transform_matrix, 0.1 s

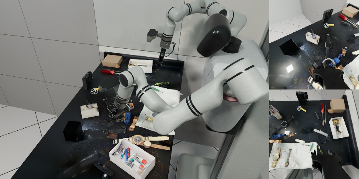R 303 -325 140, 17 0 -98, -1 -100 0, 62. L 440 81 68, 31 -20 -93, -55 -83 -1, 6. Camera 154 758 804, 21 -76 -61, -97 -26 -1
right matrix: 0.985 -0.010 0.174 0.303 -0.011 -1.000 0.002 -0.325 0.174 -0.004 -0.985 0.140; gripper: 0.062
left matrix: 0.773 -0.554 0.308 0.440 -0.518 -0.832 -0.197 0.081 0.365 -0.008 -0.931 0.068; gripper: 0.006

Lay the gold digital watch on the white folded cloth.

right matrix: 0.985 -0.009 0.174 0.303 -0.009 -1.000 0.001 -0.325 0.174 -0.003 -0.985 0.140; gripper: 0.063
left matrix: 0.749 -0.597 0.289 0.415 -0.557 -0.802 -0.215 0.051 0.360 0.000 -0.933 0.066; gripper: 0.000
